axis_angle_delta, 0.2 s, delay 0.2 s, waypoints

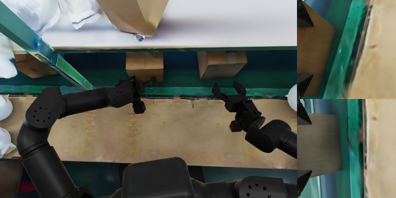R 418 -389 113, 83 -3 -55, 10 99 10, 89. L 519 -16 65, 49 -38 -78, 13 92 -36, 91. Camera 150 -30 1043, 26 2 -96, -16 -99 -6

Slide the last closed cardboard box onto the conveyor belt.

right position: 0.0 0.0 0.0; rotation: -0.90 0.12 -0.41 0.6; gripper: 9.0
left position: 3.8 -1.1 0.7; rotation: -0.32 -0.77 0.56 4.3; gripper: 9.0
